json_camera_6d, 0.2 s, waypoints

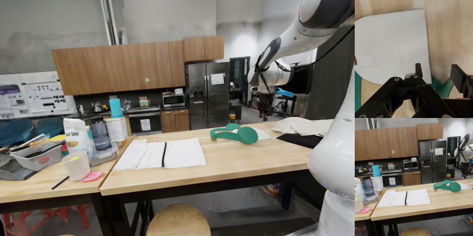R 540 -1 800, 11 91 39, -7 40 -91, 45. Camera 411, -9 -96 -25
{"arm": {"position": [0.540, -0.001, 0.800], "rotation": [0.992, -0.071, -0.104, -0.067, 0.402, -0.913], "gripper": 0.045}}

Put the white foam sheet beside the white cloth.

{"arm": {"position": [0.550, -0.008, 0.813], "rotation": [0.994, -0.071, -0.077, -0.043, 0.390, -0.920], "gripper": 0.045}}
